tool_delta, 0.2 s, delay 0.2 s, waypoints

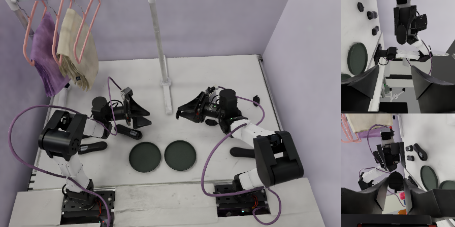R 39 787 471, -89 24 40, 20 97 -15, 32. L -104 804 451, 99 0 14, 0 -100 4, 69. Camera 967, -1 86 50, 100 1 0

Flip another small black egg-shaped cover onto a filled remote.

R467487574529451484489 L496507509499500504501
